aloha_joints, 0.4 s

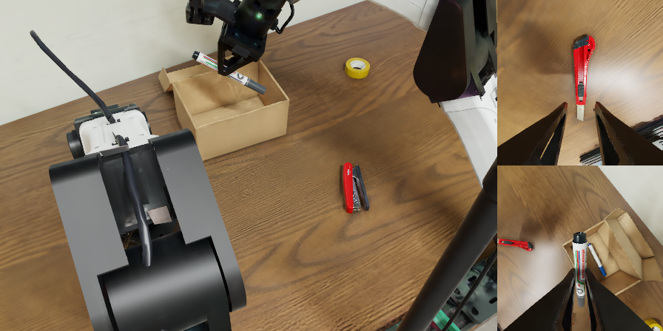R joints 20 130 133 -69 -15 -31, 481 -23 202, 27 38 -89, 81 -59 -1, 14. L joints -8 97 64 -57 3 38, 285 207 80, -2 -4 -100, -71 -71 4, 40. Camera -93 260 694, 56 -32 -76, -50 -87 0
[-0.146, 1.688, 1.117, -0.994, 0.053, 0.661, 0.42, 0.357, 2.270, 2.327, -1.205, -0.264, -0.537, 0.15]

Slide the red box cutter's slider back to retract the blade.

[-0.144, 1.661, 1.084, -0.997, 0.010, 0.670, 0.43, 0.338, 2.344, 2.342, -1.067, -0.133, -0.873, 0.00]
